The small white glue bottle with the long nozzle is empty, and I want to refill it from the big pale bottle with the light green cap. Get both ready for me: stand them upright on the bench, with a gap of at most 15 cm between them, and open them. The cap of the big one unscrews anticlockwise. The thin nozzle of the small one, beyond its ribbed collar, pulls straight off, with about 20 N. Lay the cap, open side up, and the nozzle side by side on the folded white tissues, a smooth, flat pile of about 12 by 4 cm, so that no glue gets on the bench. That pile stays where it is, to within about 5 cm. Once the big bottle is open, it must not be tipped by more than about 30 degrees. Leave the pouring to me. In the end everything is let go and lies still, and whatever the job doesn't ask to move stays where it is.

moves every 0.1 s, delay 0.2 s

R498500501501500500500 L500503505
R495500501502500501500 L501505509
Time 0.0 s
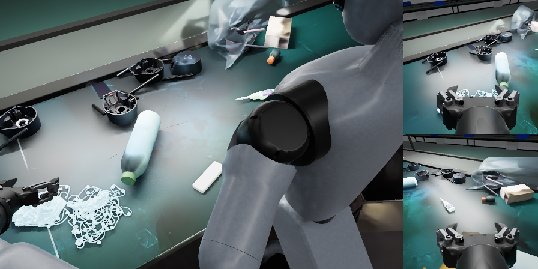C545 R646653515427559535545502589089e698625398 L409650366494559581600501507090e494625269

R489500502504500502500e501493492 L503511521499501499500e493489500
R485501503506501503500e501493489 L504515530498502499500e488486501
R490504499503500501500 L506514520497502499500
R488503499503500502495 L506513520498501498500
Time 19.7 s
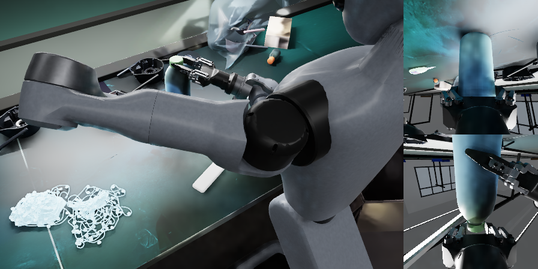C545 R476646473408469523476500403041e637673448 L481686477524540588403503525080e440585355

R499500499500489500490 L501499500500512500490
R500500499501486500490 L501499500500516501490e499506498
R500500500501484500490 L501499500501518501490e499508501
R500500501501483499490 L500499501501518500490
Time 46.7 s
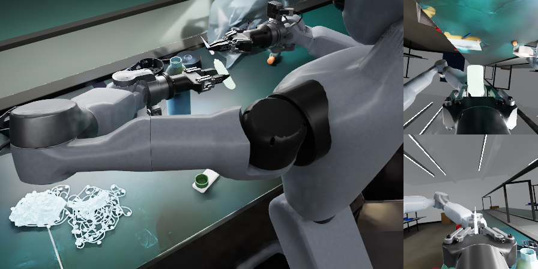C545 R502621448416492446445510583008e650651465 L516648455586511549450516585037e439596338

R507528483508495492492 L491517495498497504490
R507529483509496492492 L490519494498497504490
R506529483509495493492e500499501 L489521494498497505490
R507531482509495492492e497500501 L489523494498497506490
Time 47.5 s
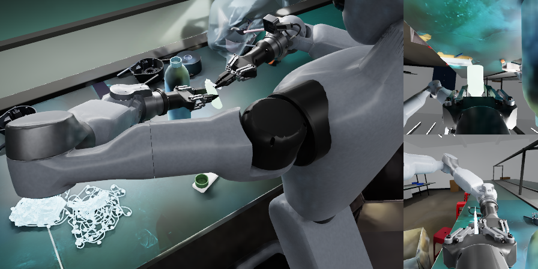C545 R506643435425523438437503578008e651647468 L508664452580526555441512580037e440597332

R504530486508495493492 L490523493497497505490
R504533486509495492492 L488524494497496506490
R503531487508495492492 L489523493498497506490
R503532488508495492492 L490522493498497505490
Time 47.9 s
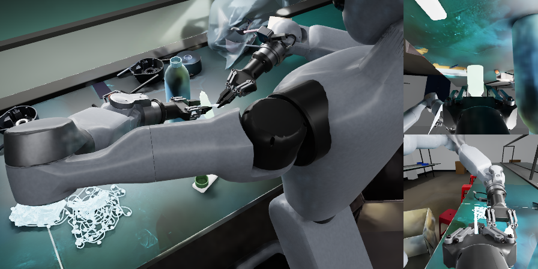C545 R508657430433539437432501573008e648646470 L503674449574534557436509577037e440597329

R502534490509495492492 L489523494498497505490
R502534490508495492492 L490523493497497505490
R501535492508495492492 L491521494498497505490
R500537494508496492492 L492519495498497504490
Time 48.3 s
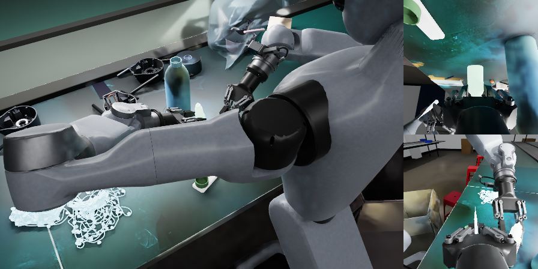C545 R508669425441553439428500569008e643645473 L499682447569541559433506574037e441598328

R499537494508496492492 L493519495498498503490
R500522496505497495492e488492508 L496512497
R500522497504497496492e488491508 L497511498499499501490
R499532500507497494492 L497513499499499502490
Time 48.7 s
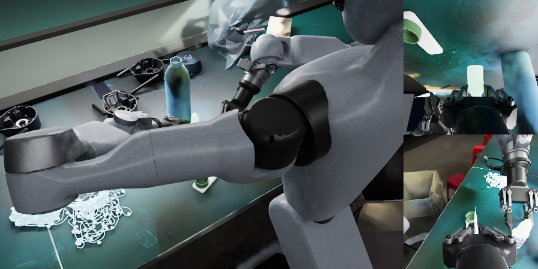C545 R508684422452566443423500564008e635645475 L495690445564547561430504571037e441599327

R499536496507496493492 L496516498499499502490
R499530496505497495492 L498513499
R499526498503499496492 L499511499
R499522499502500497492 L500508500
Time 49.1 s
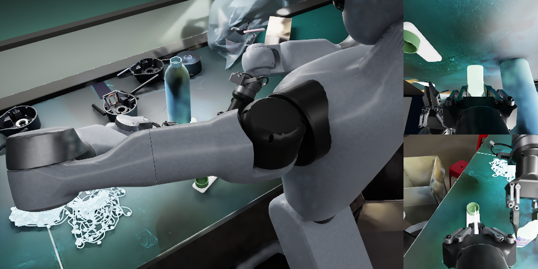C545 R508696420460575447420500560008e628644478 L494696444562549561429503570037e440600329

R500518498 L499507500
R501512499501499499492e496495503 L500504500
R501510500e497494504 L500504500
R500509501 L500504500
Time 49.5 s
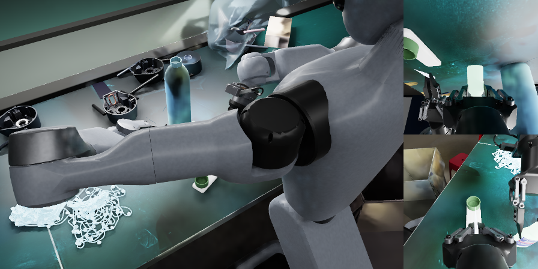C545 R507703420463577448419501559008e625645478 L494699444562549561429503570037e440600330

R501509500 L499504500
R501508499 L499503500
R501508499 L500503500
R500508499e498495503 L500503500
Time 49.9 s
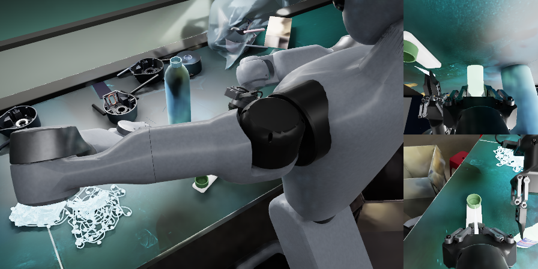C545 R507707419463578449419500558008e624644479 L494700444562549561429503570037e440601331

R500507500e497493504 L500503500
R501507502 L499503500
R501505501 L500502500
R501503501
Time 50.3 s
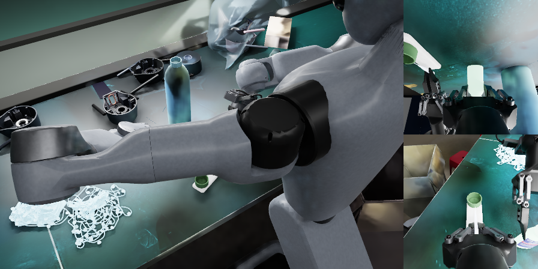C545 R507709419463577448419501558008e624643479 L494701445562549561429503570037e440601332

R501502501
R501502501
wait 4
R500501500500500500516 L500500500500499501524
R500500500500500500516 L500500500500499501524
R500500500500500499513 L500500499500500500521
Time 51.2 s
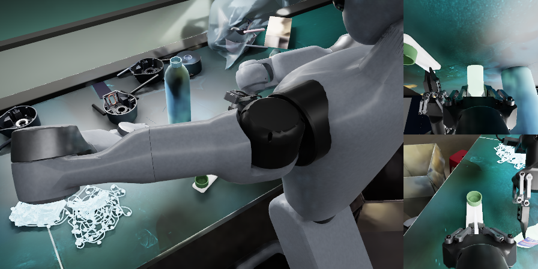C545 R507710419464578449419501558009e624643479 L494702445562550561429502570038e440601332

L499500500500500500506
hold
hold
hold
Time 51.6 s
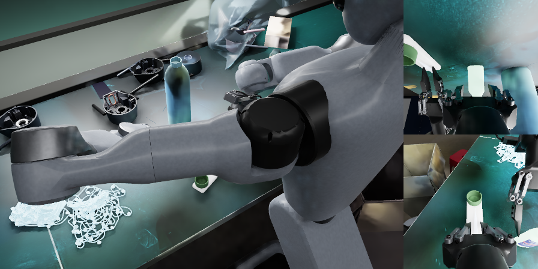C545 R507710419464578449419501558023e624643479 L494702444561550561428502570059e440601331

R500497500 L498498498
R501494501 L496496496
R504485502 L492493491
R507478504 L489490487
R511470507500500501515 L482484481500500500512
R515465510500500501515 L477479477500500500512
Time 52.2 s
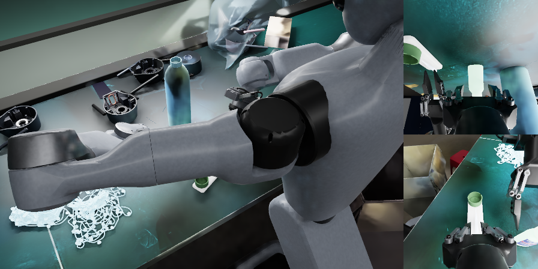C545 R509706420465578448419502559023e625640480 L491700442561550561428502570059e441600327

R517466512501500501526e520474507 L475479478501500500521
R517469511501500501518e519474506 L478480479501500500515
R513480508501500500516 L483486486501499501515
R508487504500500500508 L488490492501499501508
